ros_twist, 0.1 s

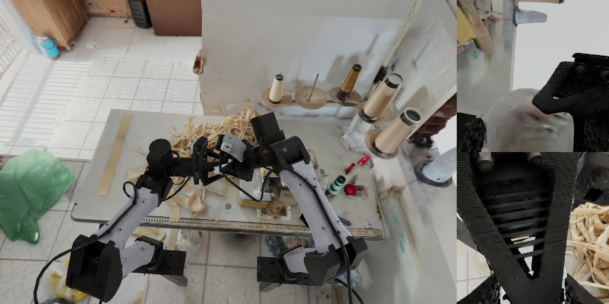R 231 2 313, 12 72 -69, 99 -16 0, 37. L 230 5 306, 8 -100 -3, 10 -2 99, 68. Camera -136 -28 1000, 52 3 -86, 7 -100 1

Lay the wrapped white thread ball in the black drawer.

right_twist: {linear: {x: 0.000, y: 0.000, z: 0.000}, angular: {x: 0.00, y: 0.00, z: 0.00}}
right_gripper: {position: 0.032}
left_twist: {linear: {x: 0.004, y: -0.002, z: 0.002}, angular: {x: 0.00, y: 0.00, z: 0.00}}
left_gripper: {position: 0.055}
